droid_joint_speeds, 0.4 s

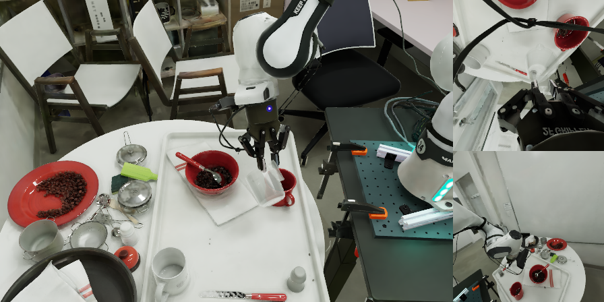R joints -74 28 56 -145 1 142 -136, 384 -9 235, -18 48 -86, -88 -46 -7, 27. Camera 461 573 875, 3 -70 -71, -100 -5 0

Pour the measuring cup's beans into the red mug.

[1.13, -0.15, -0.74, -0.02, -0.73, 0.64, 0.85, 1.00]
